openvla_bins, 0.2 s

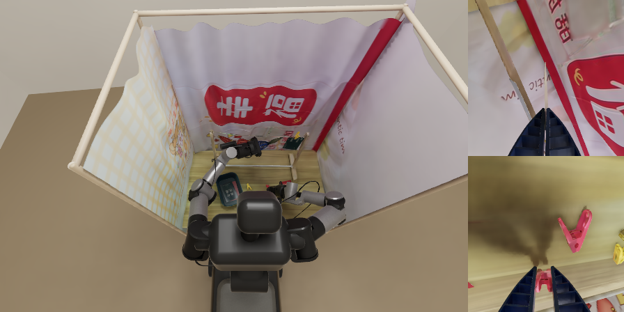R 256 234 1480, -27 9 96, -96 4 -28, 16. L 213 -79 1303, 89 -25 37, -33 -93 15, 1. Camera 1456, -2 -47 -88

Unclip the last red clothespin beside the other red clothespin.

128 129 130 128 128 126 0 128 128 128 128 128 128 0
